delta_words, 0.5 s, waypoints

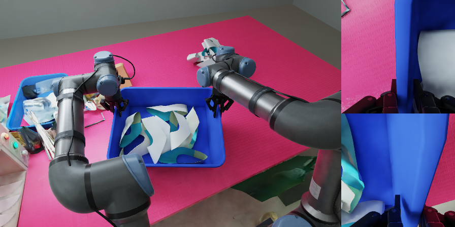R 230 750 662, -1 93 -36, 100 0 -2, 23. L -264 754 673, 0 100 -7, 100 0 -2, 24. Camera 943, 0 74 67, 100 0 0

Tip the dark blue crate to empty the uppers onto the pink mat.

R right 16 up 10 away 21 tipaway 3 ccw 2 close 23 L right 17 up 11 away 2 tipaway 3 ccw 2 close 24
